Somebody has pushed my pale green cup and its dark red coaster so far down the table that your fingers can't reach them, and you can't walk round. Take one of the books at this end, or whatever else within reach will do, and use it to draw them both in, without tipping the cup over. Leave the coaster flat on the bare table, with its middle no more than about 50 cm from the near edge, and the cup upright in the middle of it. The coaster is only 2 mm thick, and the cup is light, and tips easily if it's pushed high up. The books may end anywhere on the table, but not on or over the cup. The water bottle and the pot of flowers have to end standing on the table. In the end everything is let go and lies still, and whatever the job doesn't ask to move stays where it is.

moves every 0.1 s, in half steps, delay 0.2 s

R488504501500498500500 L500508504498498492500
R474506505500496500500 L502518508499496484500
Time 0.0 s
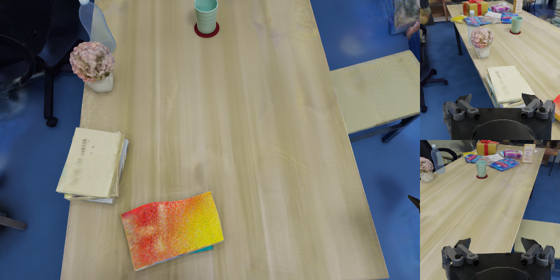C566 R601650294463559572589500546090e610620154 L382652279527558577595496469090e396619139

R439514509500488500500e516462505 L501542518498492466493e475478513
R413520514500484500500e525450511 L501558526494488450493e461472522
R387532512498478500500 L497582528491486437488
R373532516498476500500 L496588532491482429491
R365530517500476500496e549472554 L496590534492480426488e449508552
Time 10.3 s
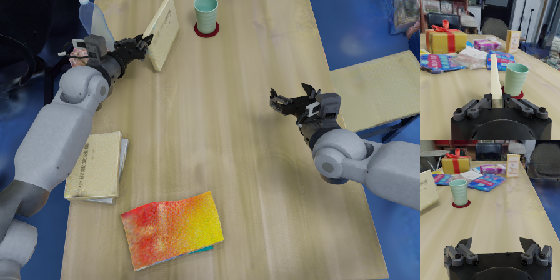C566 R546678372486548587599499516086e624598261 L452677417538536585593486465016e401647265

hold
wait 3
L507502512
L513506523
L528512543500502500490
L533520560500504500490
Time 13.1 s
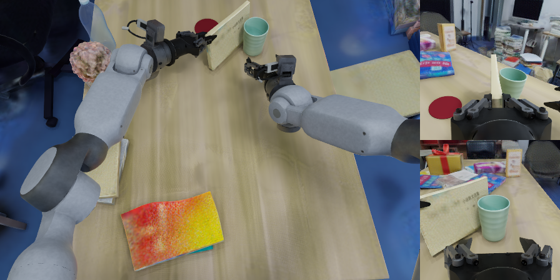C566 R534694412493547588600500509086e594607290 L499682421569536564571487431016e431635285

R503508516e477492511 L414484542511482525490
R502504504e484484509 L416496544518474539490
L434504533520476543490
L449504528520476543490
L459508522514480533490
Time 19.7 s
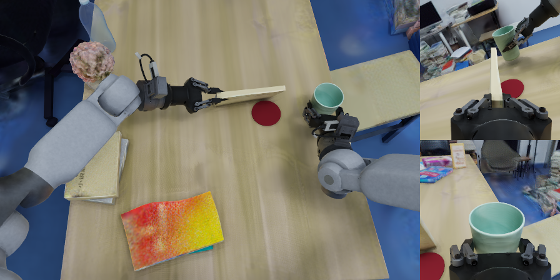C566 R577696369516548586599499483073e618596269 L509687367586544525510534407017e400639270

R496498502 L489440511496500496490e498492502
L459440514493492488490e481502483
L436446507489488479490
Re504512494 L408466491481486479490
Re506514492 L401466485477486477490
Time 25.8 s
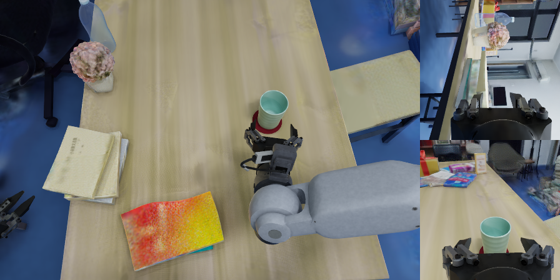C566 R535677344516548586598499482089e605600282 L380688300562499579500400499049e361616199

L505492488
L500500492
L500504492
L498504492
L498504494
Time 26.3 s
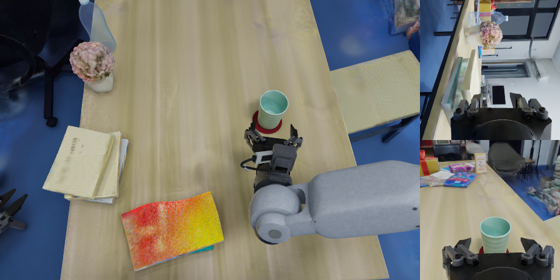C566 R535677344516548586598499482089e605600282 L381684299563499578500400499049e359607200

L498504494
L498502496
hold
hold
hold
hold
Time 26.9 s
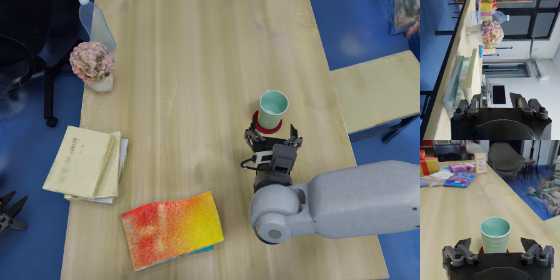C566 R535677344516548586598499482089e605600282 L381685298563500578500400500049e359607200

hold
hold
hold
hold
hold
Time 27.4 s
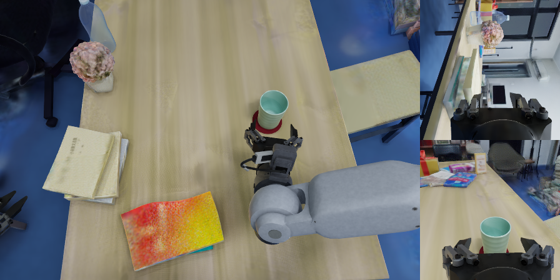C566 R535677344516548586598499482089e605600282 L381685298563500578500400500049e359607200

hold
hold
hold
hold
hold
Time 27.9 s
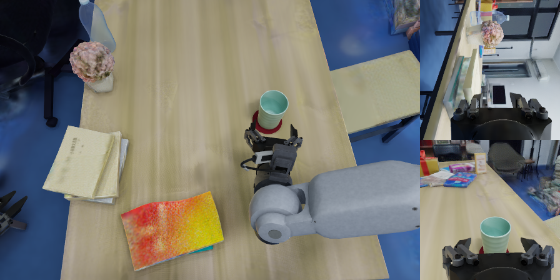C566 R535677344516548586598499482089e605600282 L381685298563500578500400500049e359607200

done
